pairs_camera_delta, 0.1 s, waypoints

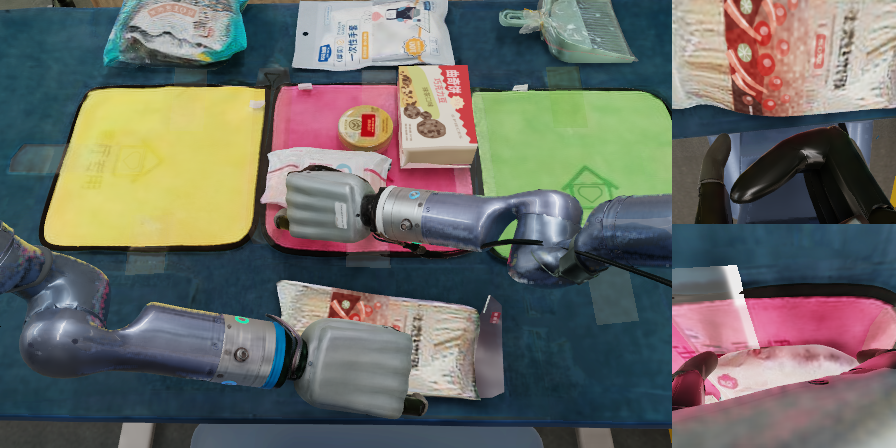R -6 -19 803, 8 3 100, -99 -7 8, 104, tips 4 67 145, 4 161 145, -14 84 91, -31 83 84, -45 82 69. L 27 173 643, 4 55 83, 99 8 -10, 96, tips 11 67 140, 21 154 143, 32 81 98, 42 80 77, 56 83 63. Camera 695, -3 -52 -85

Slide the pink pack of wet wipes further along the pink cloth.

R: position x=-1 y=-17 z=+10 rotation rx=+3.5 ry=+0.2 rz=+0.0 | L: position x=+0 y=+0 z=+0 rotation rx=+0.0 ry=-0.1 rz=+0.1 grip=+6 thumb thumb_x=+0 thumb_y=+1 thumb_z=+0 index index_x=+0 index_y=-1 index_z=+0
